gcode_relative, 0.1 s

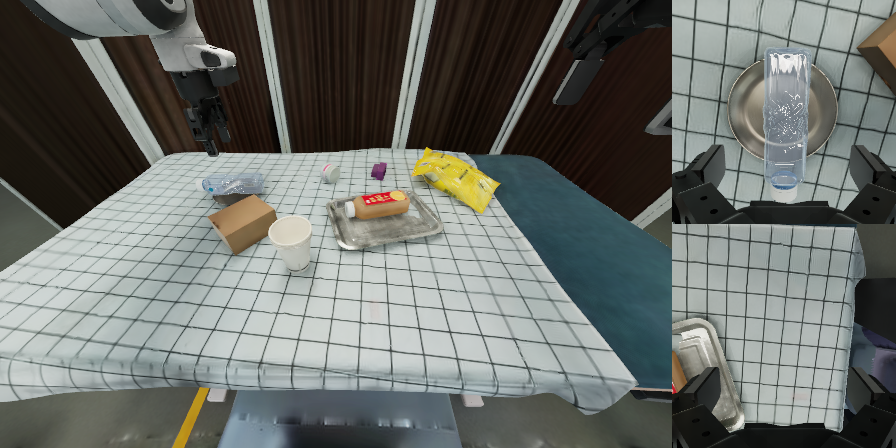R 323 -243 301, -2 0 -100, -100 -1 2, 85. L 612 301 147, -2 -1 -100, -99 -10 2, 85. Camera 105 -11 357, 74 4 -67, 4 -100 -2

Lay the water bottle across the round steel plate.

T2 G91 G1 X-1.3 Y-0.3 Z0.1 A0.0 B0.3 C0.0 S84.7
